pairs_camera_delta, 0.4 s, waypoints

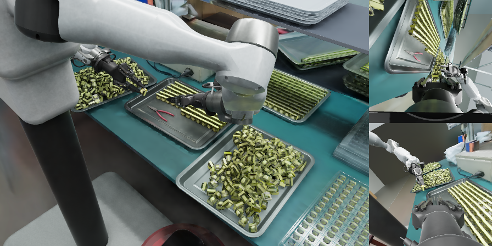R -49 -83 1088, -72 -9 69, 70 -14 70, 17. L -153 -120 1114, 81 57 -16, 40 -72 -56, 24. Camera 764, 0 -76 -65

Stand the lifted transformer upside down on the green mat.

R: position x=+36 y=-1 z=+53 rotation rx=-17.7 ry=+15.6 rz=-36.3 grip=+1 | L: position x=-57 y=+34 z=+27 rotation rx=+35.5 ry=+3.7 rz=+20.5 grip=-6
